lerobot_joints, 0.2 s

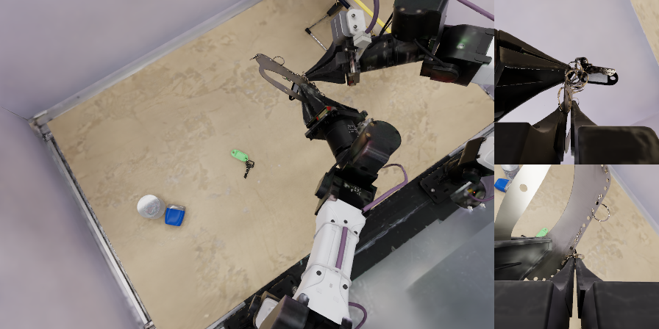R joints 28 83 68 -6 -29 -19, 359 -31 260, 49 80 -33, 87 -48 13, 2. L joints -61 89 57 15 -42 112, 331 -4 265, 93 -29 -24, -3 59 -81, 5. Camera 159 252 809, 20 -14 -97, -55 -83 0
{"right_j1.pos": 28.0, "right_j2.pos": 83.2, "right_j3.pos": 67.8, "right_j4.pos": -5.8, "right_j5.pos": -29.0, "right_j6.pos": -18.9, "right_grip.pos": 2, "left_j1.pos": -61.1, "left_j2.pos": 89.3, "left_j3.pos": 56.8, "left_j4.pos": 14.9, "left_j5.pos": -42.3, "left_j6.pos": 112.1, "left_grip.pos": 5}

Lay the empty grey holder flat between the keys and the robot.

{"right_j1.pos": 27.9, "right_j2.pos": 83.1, "right_j3.pos": 67.3, "right_j4.pos": -4.9, "right_j5.pos": -28.7, "right_j6.pos": -20.3, "right_grip.pos": 0, "left_j1.pos": -60.5, "left_j2.pos": 89.4, "left_j3.pos": 56.4, "left_j4.pos": 15.7, "left_j5.pos": -44.3, "left_j6.pos": 112.6, "left_grip.pos": 0}
